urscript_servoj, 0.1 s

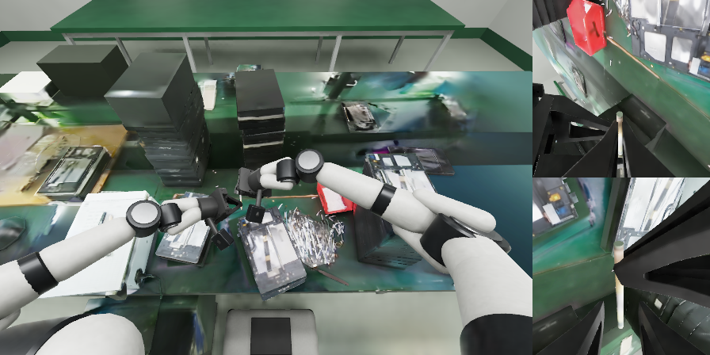R joints -52 28 -59 -96 -50 -33 -40, 452 96 207, 18 58 -80, -10 82 57, 27. L joints -30 78 -49 -128 -53 -20 -12, 405 100 208, 43 -67 -61, -10 64 -76, 3. Camera 115 15 751, 58 0 -81, 0 -100 -1
servoj([-0.9044, 0.4929, -1.0307, -1.6744, -0.8812, -0.5789, -0.7001]) # right
rq_move(177) # right
servoj([-0.5258, 1.3568, -0.8478, -2.2388, -0.9206, -0.3417, -0.2049]) # left
rq_move(246) # left

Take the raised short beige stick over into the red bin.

servoj([-0.9046, 0.4953, -1.0316, -1.6809, -0.8782, -0.5728, -0.7032]) # right
rq_move(181) # right
rq_move(255) # left
